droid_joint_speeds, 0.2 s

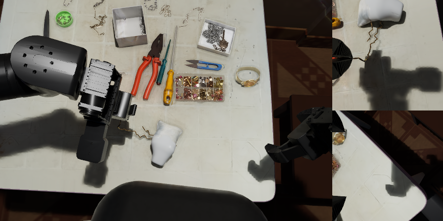R joints -81 -84 81 -139 66 -70 29, 270 -254 141, 18 19 -97, -71 71 0, 94. L joints -88 53 -102 -125 -23 -25 -73, 304 125 104, 4 -4 -100, 17 98 -4, 1. Camera 144 7 863, 22 1 -97, 5 -100 0

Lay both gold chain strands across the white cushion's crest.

[0.00, 0.00, 0.00, 0.00, 0.00, 0.00, 0.00, 0.00, -0.19, -0.27, 0.09, 0.05, 0.09, -0.53, 0.03, 1.00]
